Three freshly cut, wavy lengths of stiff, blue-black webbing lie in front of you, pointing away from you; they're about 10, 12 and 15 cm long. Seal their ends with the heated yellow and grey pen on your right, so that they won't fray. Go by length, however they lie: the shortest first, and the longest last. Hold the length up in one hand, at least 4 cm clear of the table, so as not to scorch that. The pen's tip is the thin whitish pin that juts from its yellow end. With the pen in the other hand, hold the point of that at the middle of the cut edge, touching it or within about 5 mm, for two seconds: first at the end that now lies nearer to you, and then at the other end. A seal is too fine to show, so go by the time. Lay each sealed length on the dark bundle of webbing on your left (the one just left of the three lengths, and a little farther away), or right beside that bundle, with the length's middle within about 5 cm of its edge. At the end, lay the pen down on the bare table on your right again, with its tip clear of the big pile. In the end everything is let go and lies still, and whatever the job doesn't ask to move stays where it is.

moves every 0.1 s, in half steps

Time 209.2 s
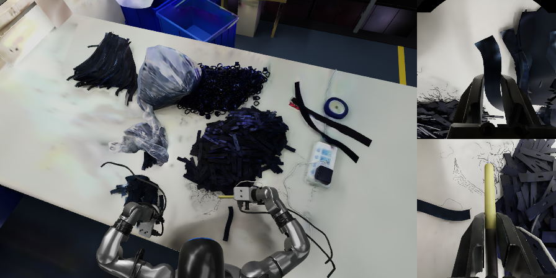C560 R523749321436575517508484598012e568710270 L439754309510597521406502534018e418701266

R586492513500552504490 L368508579508472502490
R569492511500544504490 L392530562506480503490
R559494509500538504490 L414548543505486504490
R540494508500526504490 L451548526505494504490
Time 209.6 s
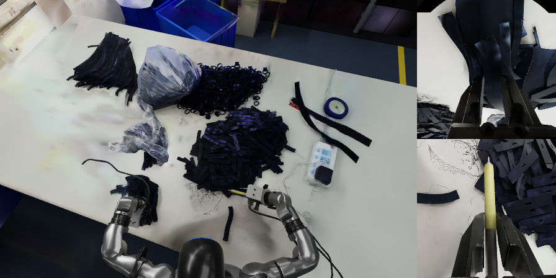C560 R535748323441574533532484593012e571707264 L423761318508597523403502523018e420704269

R532498505499520503490 L471538513
R520500503499512503490 L486518507504498503514
R513502500498508501490 L492504506503500501514
R508502498 L494496506503500501512
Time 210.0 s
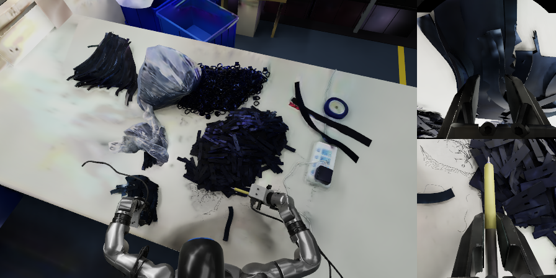C560 R537747324442573537537484591012e572706262 L421765319507597524403501523030e420706270

R508504498 L495496503
R508504498 L496496505
R507504496 L496496505
R506504499 L496496505
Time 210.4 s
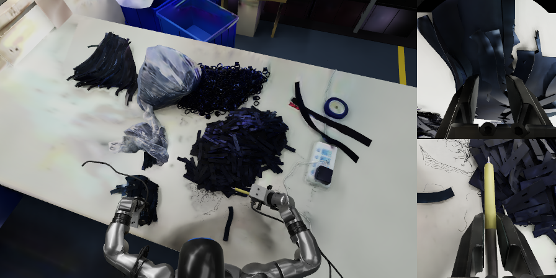C560 R538747323443573537538484591012e572706262 L421765319506597524403501523031e420706270

R504502500 L497496504
L499496503
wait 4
L500480500
L500462500
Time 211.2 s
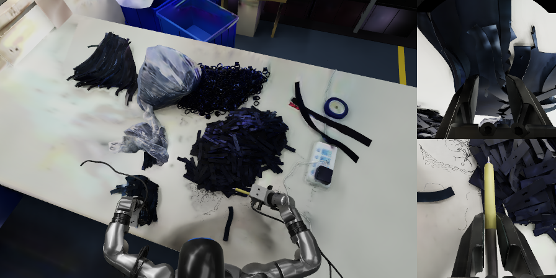C560 R538747323443573537538484591012e572706262 L420762320506596526402500522031e420705270

L535450486
L572450473496502500500
L620470461494504497506
L643490454491504496506
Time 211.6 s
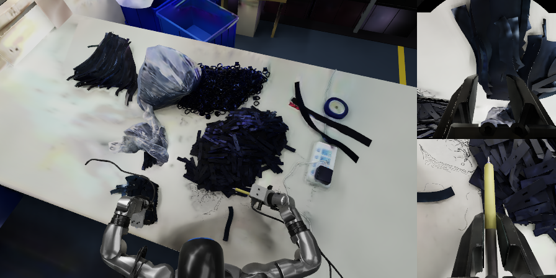C560 R538747323443573537538484591012e572706262 L430755316502597526402496521034e420703269

L658504448490504494507e507504514
L660506447489502492500e517506527
L655510443488500495505
L652514440486500496500
